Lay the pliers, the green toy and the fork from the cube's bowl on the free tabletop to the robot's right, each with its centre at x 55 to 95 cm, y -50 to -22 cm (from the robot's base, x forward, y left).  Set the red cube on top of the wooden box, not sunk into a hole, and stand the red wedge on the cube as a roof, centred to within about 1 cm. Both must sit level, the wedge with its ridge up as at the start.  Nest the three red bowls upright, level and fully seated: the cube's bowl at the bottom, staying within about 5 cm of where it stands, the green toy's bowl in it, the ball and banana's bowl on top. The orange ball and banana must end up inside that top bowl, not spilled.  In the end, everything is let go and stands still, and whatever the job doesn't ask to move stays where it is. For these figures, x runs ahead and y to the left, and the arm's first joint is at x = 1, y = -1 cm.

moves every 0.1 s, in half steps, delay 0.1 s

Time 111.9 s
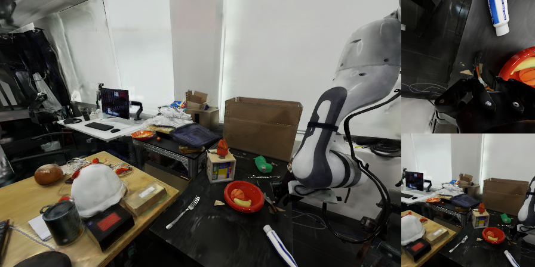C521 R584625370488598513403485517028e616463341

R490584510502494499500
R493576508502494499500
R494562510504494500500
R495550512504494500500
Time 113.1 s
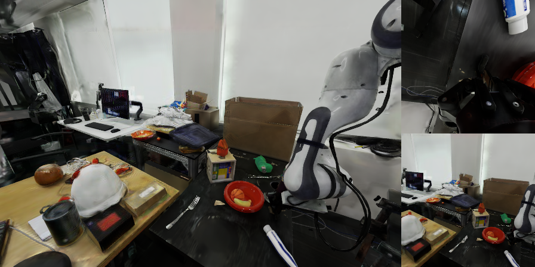C521 R583639372489599511402487516014e613476345

R496510502503498501488
R496510502503498501488
R497510499503498501488
R497510499
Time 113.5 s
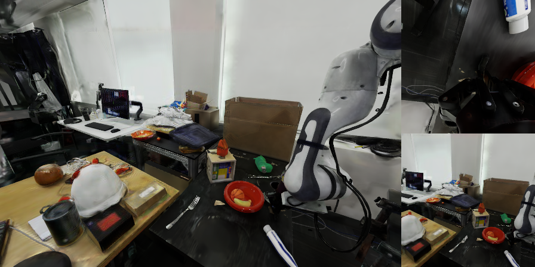C521 R583639372488599512402487516012e613476345

R497510499
R499510498
R499510498
R506498503
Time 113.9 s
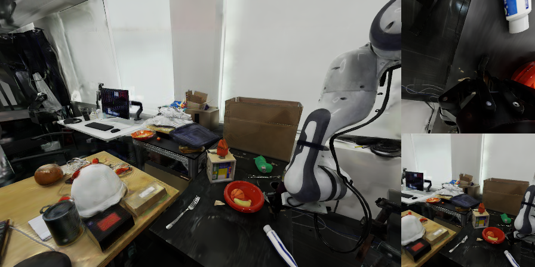C521 R583639372488598513402486515012e612477346

R514488508
R522478520
R532470533
R532448533
R528424530
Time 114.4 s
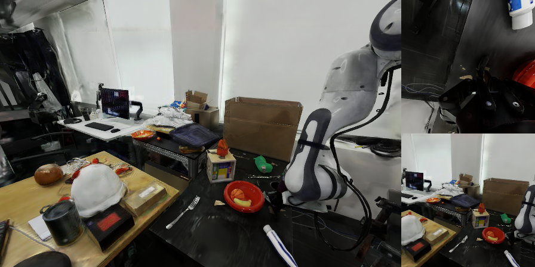C521 R585639374488598514402486515012e614476346

R518410520
R512402505496498500490
R511418492493498499500
R515440482492498498500
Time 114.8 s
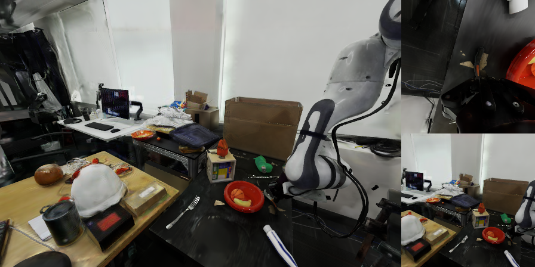C521 R586633380487598516402485515000e617472346

R500500500500500500500
R500500500
hold
R499494503
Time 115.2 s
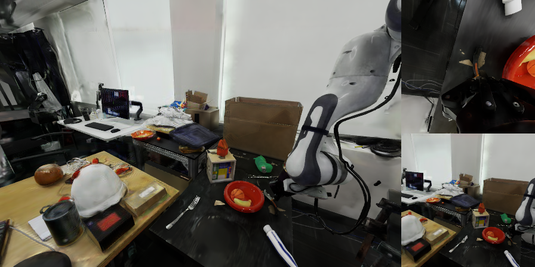C521 R586630380487598515402485514000e617469345

R497488504
R497486504
R499486503
R499486503
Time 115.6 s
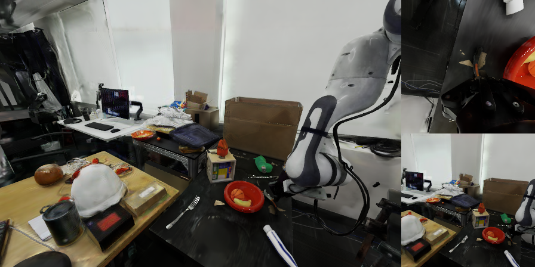C521 R586631380487598516402485514000e617469345

R500488500
R500488500
R500488500
R502488499
R503492496
R505494493
R504498491
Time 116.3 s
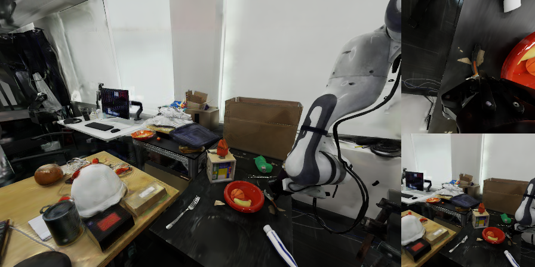C521 R585629381487598517402484514000e617469345

R505500493
R503500496
hold
hold
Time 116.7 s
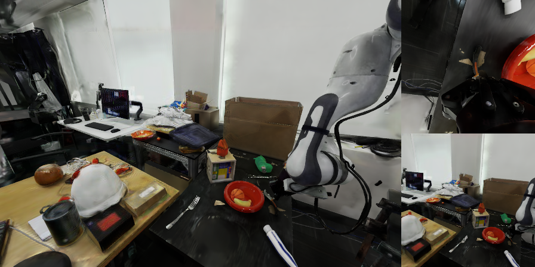C521 R586629380487598516402485514000e617468345

hold
R502510499491496496516
R504520495483490494516
R504528500479488491526
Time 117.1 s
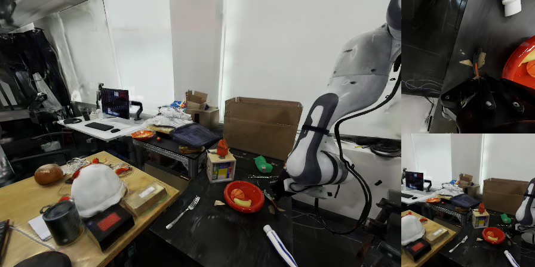C521 R586630379488598514402486514007e617468344

R502530508481486490517
R498534513487488493513
R495536512494490497507
R495534512497492499500
